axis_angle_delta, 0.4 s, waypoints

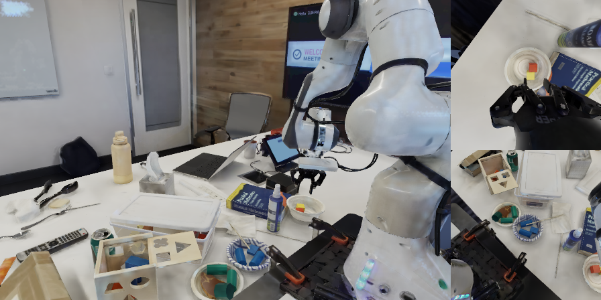R 402 -366 118, 7 -3 -100, 75 66 3, 48. Camera -105 556 632, 69 -65 -33, -68 -74 3

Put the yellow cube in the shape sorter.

position: 0.4 -1.2 -1.2; rotation: 0.95 -0.10 0.30 1.0; gripper: 4.8
